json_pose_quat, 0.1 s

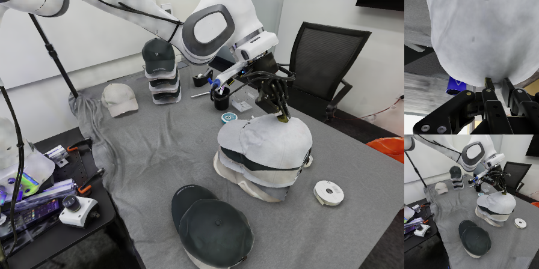R 665 -488 292, 16 -57 -80, 96 29 -2, 17. Camera 265 -715 617, 40 63 -67, 81 -58 -6
{"arm": {"position": [0.665, -0.488, 0.292], "rotation": [0.245, 0.562, 0.765, -0.195], "gripper": 0.017}}

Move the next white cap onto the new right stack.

{"arm": {"position": [0.667, -0.487, 0.284], "rotation": [0.248, 0.571, 0.759, -0.191], "gripper": 0.000}}
